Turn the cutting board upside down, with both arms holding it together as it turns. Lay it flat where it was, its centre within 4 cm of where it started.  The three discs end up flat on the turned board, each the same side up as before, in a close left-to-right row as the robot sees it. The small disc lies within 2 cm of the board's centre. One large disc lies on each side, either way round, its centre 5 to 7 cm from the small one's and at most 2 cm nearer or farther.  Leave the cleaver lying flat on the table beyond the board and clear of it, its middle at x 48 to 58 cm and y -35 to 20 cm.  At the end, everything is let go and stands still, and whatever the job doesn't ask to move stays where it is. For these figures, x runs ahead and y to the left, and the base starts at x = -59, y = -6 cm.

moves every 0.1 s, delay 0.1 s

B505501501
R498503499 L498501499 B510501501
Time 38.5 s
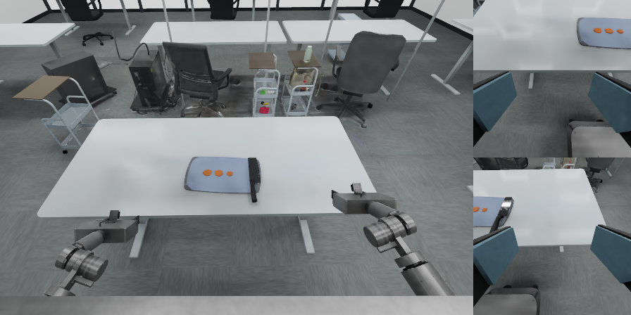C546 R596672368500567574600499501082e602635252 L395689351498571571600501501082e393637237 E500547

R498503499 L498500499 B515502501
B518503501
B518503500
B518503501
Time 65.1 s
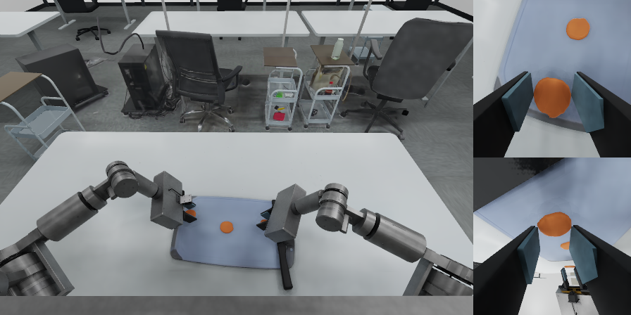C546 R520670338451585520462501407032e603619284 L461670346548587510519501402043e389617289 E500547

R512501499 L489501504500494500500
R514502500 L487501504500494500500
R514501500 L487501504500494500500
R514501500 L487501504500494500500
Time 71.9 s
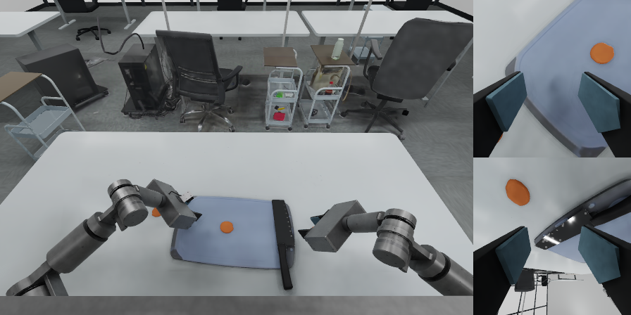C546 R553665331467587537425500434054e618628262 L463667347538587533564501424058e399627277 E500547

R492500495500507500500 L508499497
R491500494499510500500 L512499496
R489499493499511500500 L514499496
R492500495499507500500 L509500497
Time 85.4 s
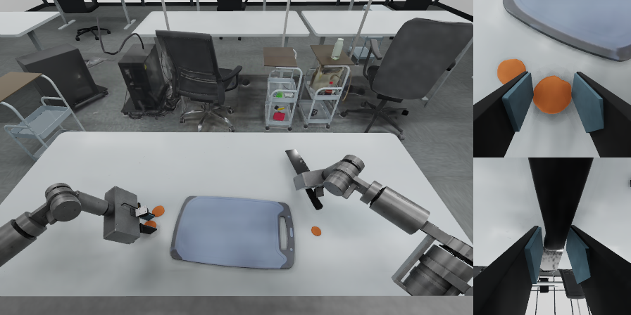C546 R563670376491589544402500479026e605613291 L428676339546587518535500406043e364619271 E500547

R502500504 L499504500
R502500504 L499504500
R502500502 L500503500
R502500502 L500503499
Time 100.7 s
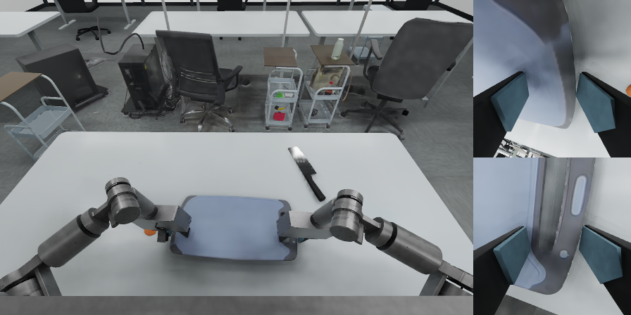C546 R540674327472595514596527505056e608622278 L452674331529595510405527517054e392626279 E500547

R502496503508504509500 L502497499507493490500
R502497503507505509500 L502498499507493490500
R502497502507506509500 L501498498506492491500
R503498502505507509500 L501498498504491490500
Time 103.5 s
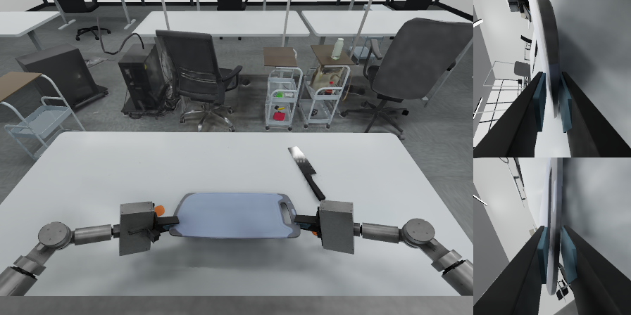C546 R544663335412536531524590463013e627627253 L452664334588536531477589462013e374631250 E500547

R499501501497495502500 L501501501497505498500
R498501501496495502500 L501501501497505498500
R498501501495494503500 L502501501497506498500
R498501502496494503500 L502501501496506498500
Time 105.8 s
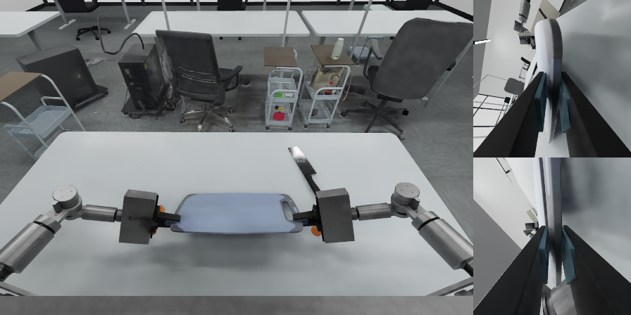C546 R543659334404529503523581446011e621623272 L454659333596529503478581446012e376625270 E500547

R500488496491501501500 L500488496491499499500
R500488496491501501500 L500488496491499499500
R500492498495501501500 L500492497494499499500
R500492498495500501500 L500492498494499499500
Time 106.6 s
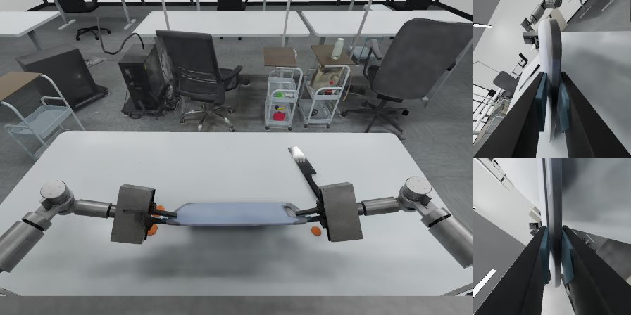C546 R542649332403526499519566427010e624622272 L454650330597525500483566427010e372623270 E500547

R500487499489501503500 L500487498490499498500
R500487499489501502500 L500487499489499497500
R500492499493501501500 L500492499493499498506
R500491499492501502500 L500491499492499498500
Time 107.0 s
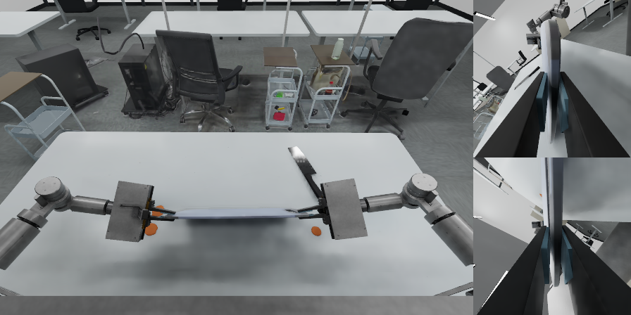C546 R542644331403522497515554417009e625621272 L455645330597522498486554417010e371622270 E500547

R500488498488502503500 L500487499488499497500
R500489499489502503506 L500488499489499497500
R500489499488502503500 L500489499487498497500e501502498
R500487499485502504500 L500487499484497496506e501503497
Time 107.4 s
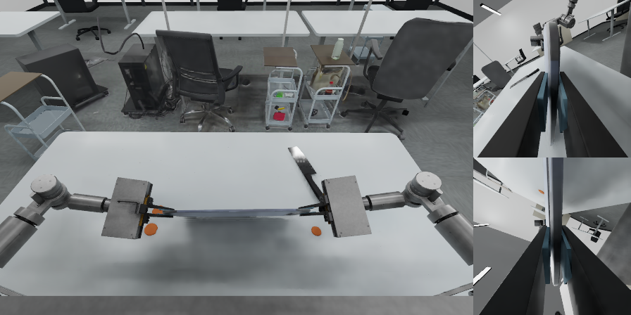C546 R542638330402517496510537408008e626621272 L455639329598517496490537408009e370622271 E500547

R500493499491501503500 L500492500491498497500
R500495499490502503506 L500494499491498497500
R500492499484504504500 L499492499484497496500
R500493499483504504500 L499493499482496496506
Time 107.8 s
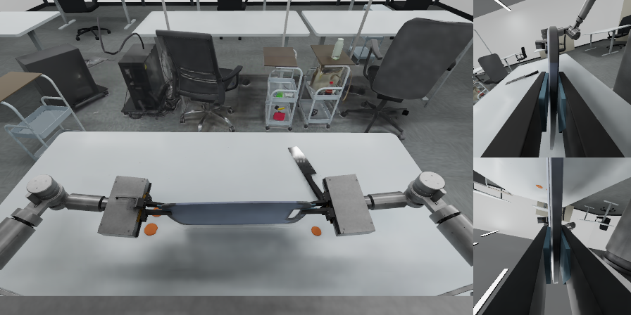C546 R542635330401512497506521402007e626621271 L455635329599512498495522402007e370622270 E500547

R500495500483504504500 L500495500483495496500
R500498501483505503506 L500498500483495496500
R500500501483506503500 L500500501483495496506
R500503502482506503500 L500502503483494497500
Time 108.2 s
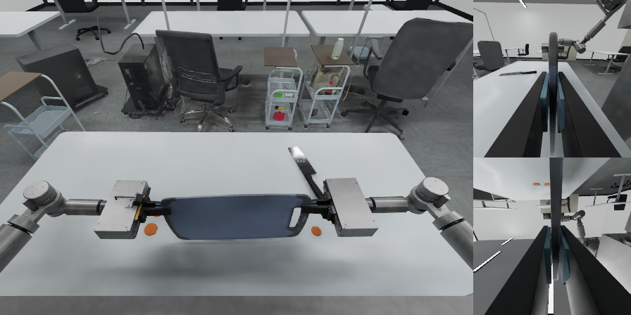C546 R542633330400506502498495400007e627622268 L455633329600506503503495400006e368623266 E500547

R500505503482505502500 L500504503482494498500
R500507504482506501500 L500506504482494499500
R500508505483506501500 L500508504483494499500
R500510505483506500506 L500511505483494500500
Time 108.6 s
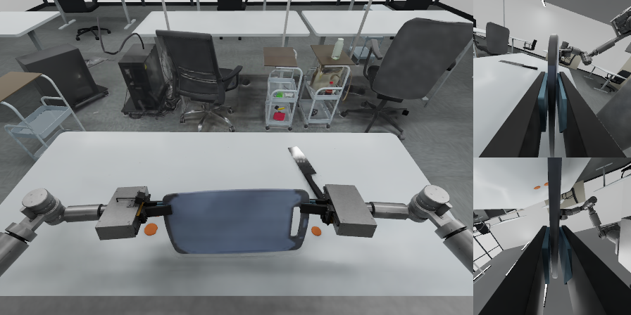C546 R542635332401505510489469406009e629623264 L455635331599505511512468406008e367624263 E500547

R500512506482507499500 L500512507483494500506
R500513505484506499500 L500512506484494501500
R500513506485506499500 L500513506485494502500
R500510505490504499506 L500510503490496501506
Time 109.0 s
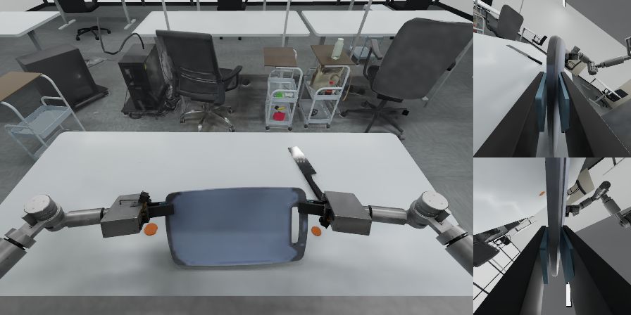C546 R542639335402509519479446418011e630623262 L454640334598509519521446419011e365624261 E500547

R500510504491503498500 L500510504491496502500
R500513505488505497500 L500513506488496503500
R500512504489505497500 L500512505489496503500
R500512505490504496500 L500512506491496504500
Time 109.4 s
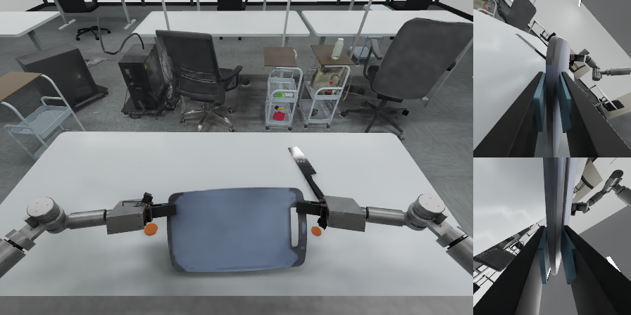C546 R542645338405517524470434431013e632622262 L454646336595517525530433432013e363622261 E500547

R500513507490504496506e500499503 L500512506491496504506
R500513507490504496500e500499504 L500512507491496504500
R499508504494503497500 L500508504494497503500
R500507504495502496500 L500507505495498503500
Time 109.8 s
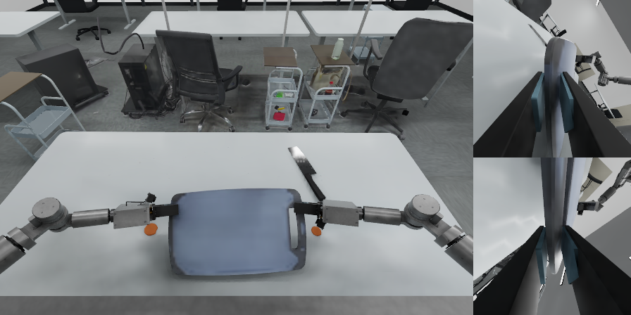C546 R542649340407525527463428442015e633621263 L454650339593525527537427443015e361620263 E500547

R500511507492503495506 L500510507492497505500e498496508
R500511509492504495500 L500510509492496506506
R500508506494503496500 L500508507494497504500
R500509506494503495500 L500508507495497505500
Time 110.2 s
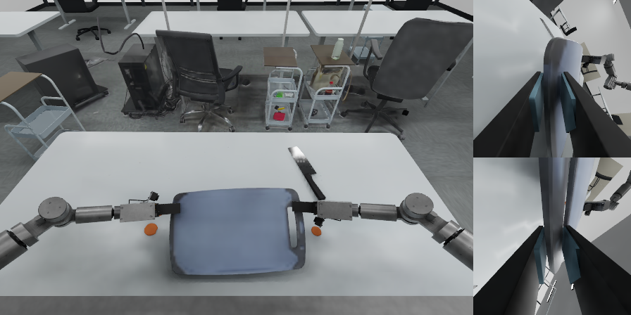C546 R542653343411535528455425451016e634618267 L454654342589535529545424453017e360618266 E500547

R500511508493503494500 L500510509494497506500
R500510509493503494506 L500510508493497505506
R499509508494503495500 L500508508494497505500
R499509508494503495500 L501509508494498506500
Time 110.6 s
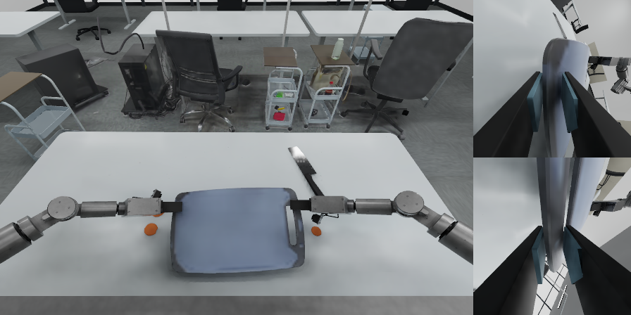C546 R543658347416545529447425462018e634615271 L454658345584545529553424463019e359615271 E500547

R500510509493503494500 L501510509494498506500
R500510509493503494500 L501509510494497506506
R499509509493503494506 L501509509494498506500
R499510508493502494500 L501510508494498506500
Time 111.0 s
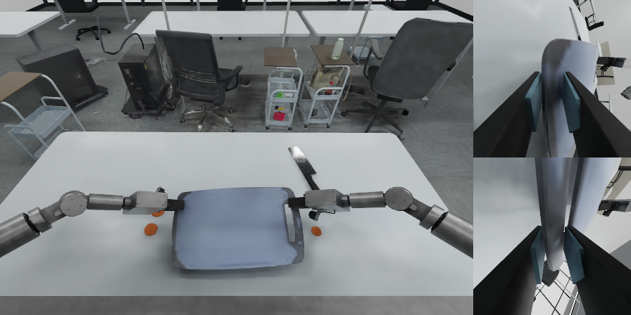C546 R543662351421555528438427472020e632613277 L453663349578556528562426474021e361613277 E500547

R499511508493502494500 L501510508494498506500
R499511508493502495500 L501510508494498506506
R499510507493502495500 L501509508494499505500
R498511506494502495506 L501510507494499504500
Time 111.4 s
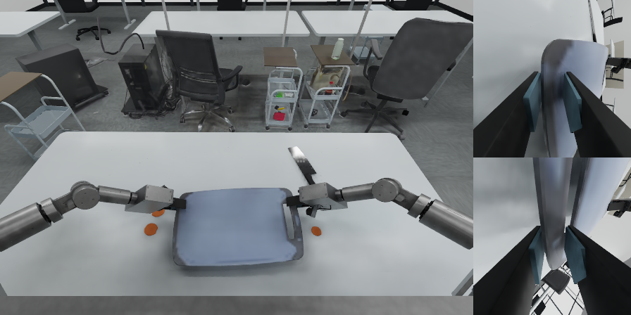C546 R543667354428566523430430483022e628610284 L453668353571566523570430485023e366611284 E500547

R498512505493502496500 L501511507494499505500
R499513504493501496500 L501512505494499505500
R499509504495501497500 L502508504496499503500
R498508503496501497500 L502509503496500502500
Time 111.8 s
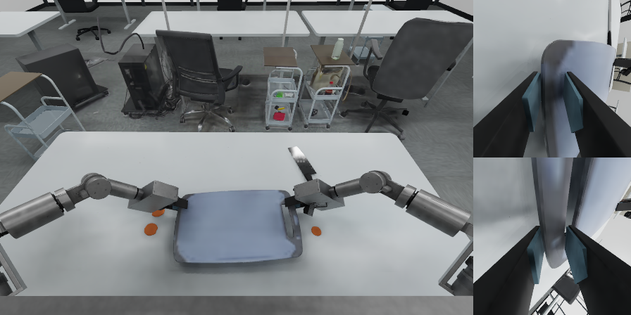C546 R544672356433572519426434489023e623608289 L453673355567572519574434491024e370609289 E500547

R498512503494501497500 L501512503495500503506
R498513503494500497500 L501511504495500503500
R498508502497500498500 L502507502497500502500e512504503
R498501500499500500516 L503501501500500500514e506505499
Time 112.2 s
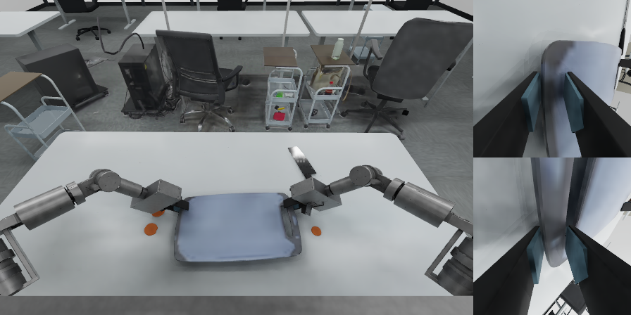C546 R543677357436576514423437495023e618607293 L452677356563576514577437496024e374608293 E500547

R498499499499500500516 L503498500500500499512
R499498500500500500512 L501497500500500500510
R502498500500500500506 L499498501500500500505
R504498500500500500506 L496499500500500500506
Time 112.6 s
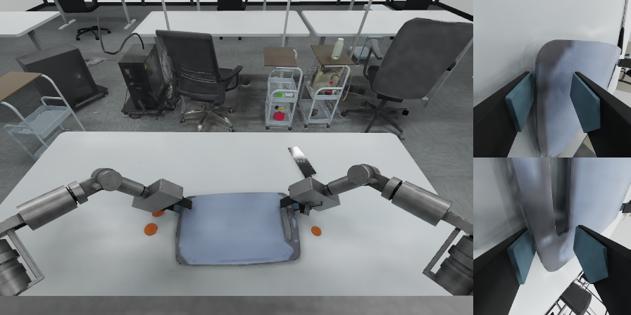C546 R542676357436576513423436495043e617606293 L454676356564576513577436496041e376609293 E500547

R505499500 L495499500
R508500500500500500506 L493499500500500500506
R508499500500500500505 L493499500
R508499501 L493500500
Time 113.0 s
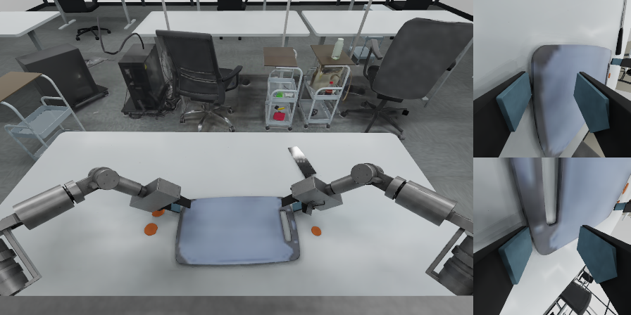C546 R544675357436576513423436495051e619606293 L452676356564576514577436495049e374608292 E500547

R505500500 L496500500
R504496500 L496495500
R505490500 L494490500
R506488501 L494488501
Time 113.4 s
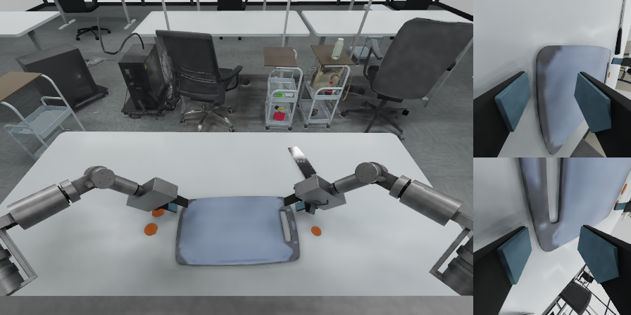C546 R546673357436576513423436495052e621605293 L450674355564576513577436495050e372608292 E500547

R507488500 L494488501
R506491500 L495490501
R503496501 L497496501
hold
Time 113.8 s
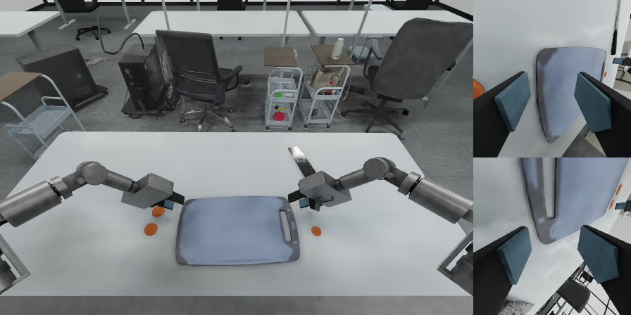C546 R549669357436576513423436495052e624604292 L447669356564576513577436495050e369606292 E500547

Re499505498
Re499505497
hold
hold
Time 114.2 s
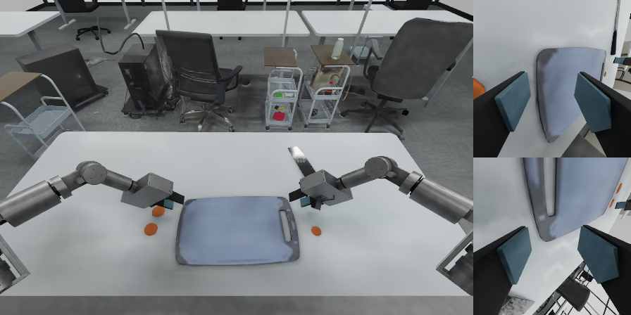C546 R549668357436576513423436495052e624604292 L447669356564576513577436495050e369606292 E500547

hold
hold
hold
hold
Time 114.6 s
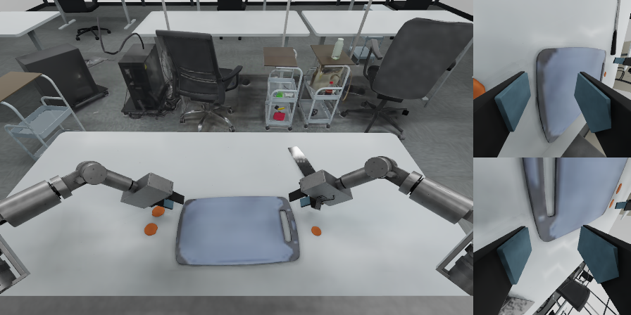C546 R549668357436576513423436495052e624604292 L447669356564576513577436495050e369606292 E500547

R502501497503497499500 L497500497502502502500
R504500495505494498500 L494499494505505504500
R506500493507490496500 L491500492507507506500
R508500491510488495500 L490500492508509507500
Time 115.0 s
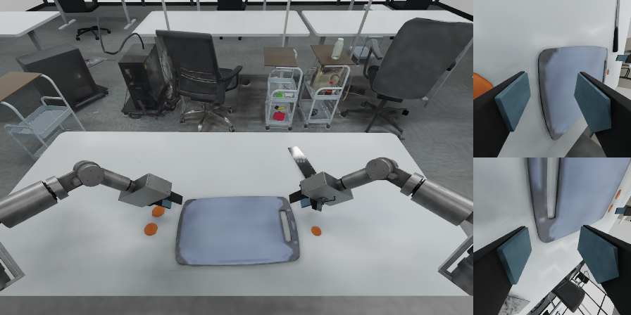C546 R550668356437576513423438486052e625605291 L446668355561577515579440488050e367605291 E500547

R508499490510488495500 L490500491508509506500
R508499490510487495500 L490500492508509506500e492504491
R508500491510487495500 L490501491508509507506e494506490
R508500491510487495500 L491500491508508506506
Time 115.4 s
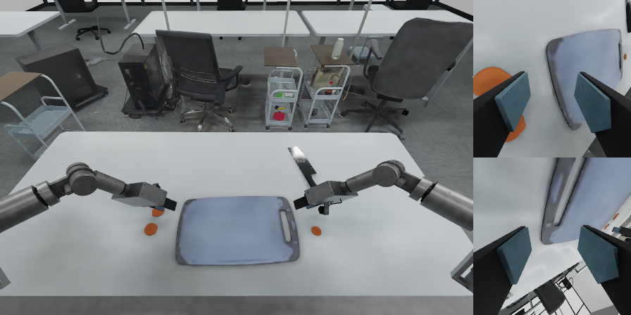C546 R554667351441579513424450459052e630604288 L441668351555582517582452468054e362605288 E500547

R508500491510487495500 L491499491508509506500
R509500490510488495500 L489500491508509506500
R508500490510488495500 L490500491508508506500e493506489
R508500490510487495500 L490500491508508507500e495508488
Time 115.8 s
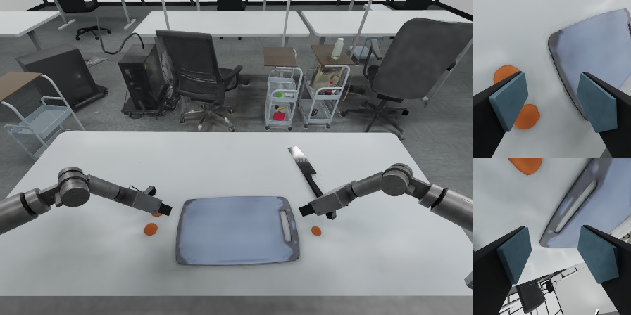C546 R557667348444582514429462440052e634603286 L437667347550584520581464453055e359605285 E500547

R508499491510487495500 L491500491508509506500
R509500490510487495500 L490500491508509506500
R505501494505493497500 L494501494504505504500
R505501495504494498500 L495501495504504503506e499507492
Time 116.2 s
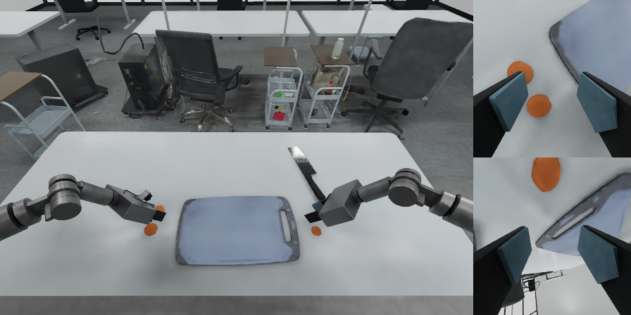C546 R560667344447583516440477423052e639602283 L433667344545586524577477440055e356606281 E500547

R506499494508490497500 L493500494506507505506e498508488
R505500495506492497500 L494501494505505504500
R504500495505494497500 L495500495505504503500
R505500494506493497500 L494500494504505504500
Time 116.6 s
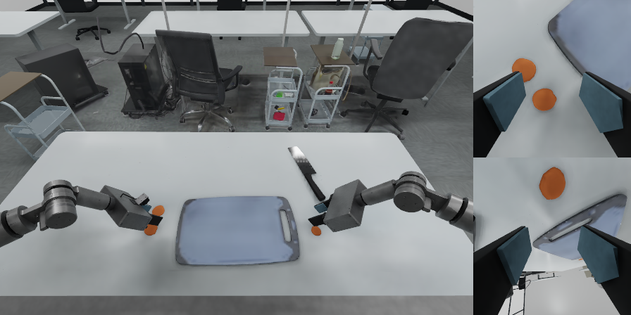C546 R562666341449584518450488415052e641602281 L430666342541587528573487433061e355608278 E500547

R505500494506492497500 L494501495504505504500
R504500496504495498500 L496501497503504502500
R503501497503496499500 L497501496503503502500e500506492
R503501497503496498500 L496500496504503503500e500507491
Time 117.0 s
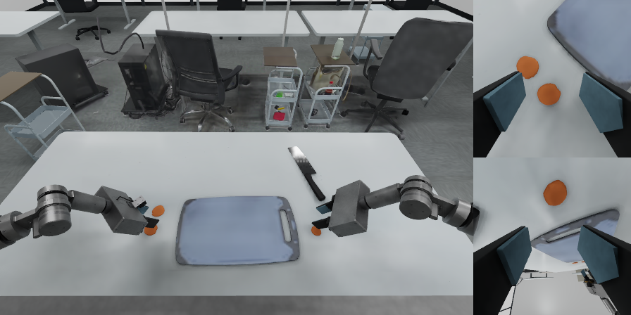C547 R564666339450584519457495410052e643602279 L428666340539587530569495427061e353608275 E500547

R503501496503497498500 L497501496503504502500
R502501497503497499500e501504495 L496501497502503502500
R502501498502497499500 L497501498502502502500
R501501498 L498502497
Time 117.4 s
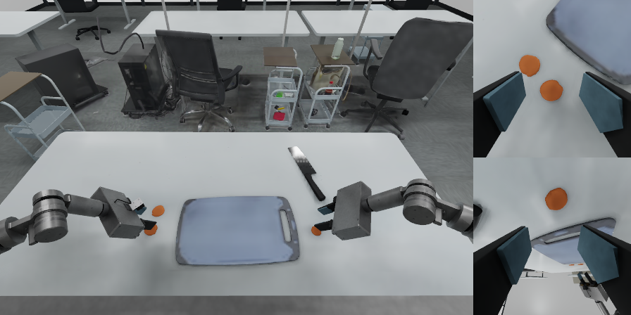C547 R565666338451585520462500408052e644602278 L427666339538587532566500424061e352608273 E500547

R502502498 L498502497
R502503498 L498502498
R502502498 L498502498e501505495
R501502498 L498502498e501505495
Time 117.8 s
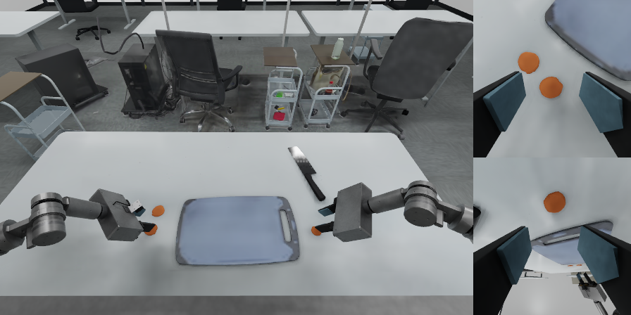C547 R565667337451585520462500407052e644602277 L426667338538587532565500424061e352609272 E500547

R501502498 L499502498
R502502499 L498502499
R502502499 L498502499
R500502499 L499503499
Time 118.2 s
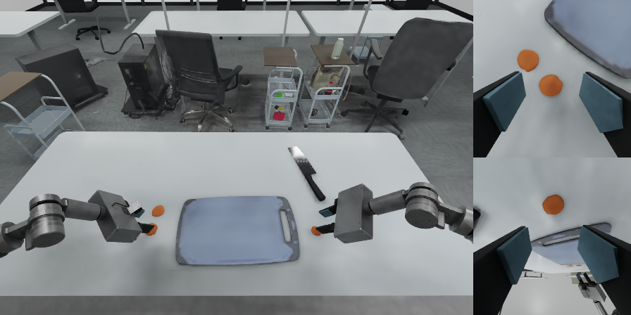C547 R566667336451585520462500407052e645602276 L425667337538587532565500424061e352610271 E500547

R500502500 L500503499
R500503500 L500503500
R500503500 L500503500
R500503500 L500503500
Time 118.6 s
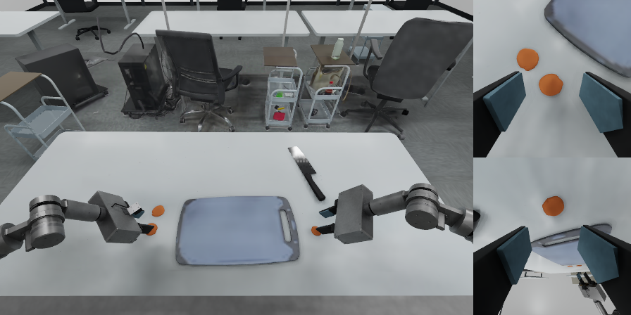C546 R566668336451585520462500407052e645602276 L425668337538587532565500424061e352610270 E500547

R500503500 L500503500
R500503500 L500503499
L500502500
hold
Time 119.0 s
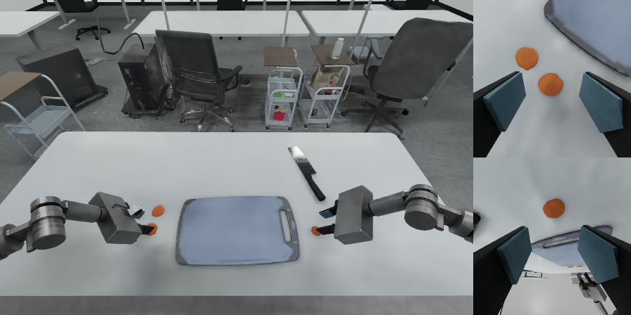C546 R566669336451585520462500408052e645603276 L425669337538587532565500424061e352610270 E500547

hold
hold
R499506501 L501506501
R497512501 L503511503501501500500
R495514501 L503513504
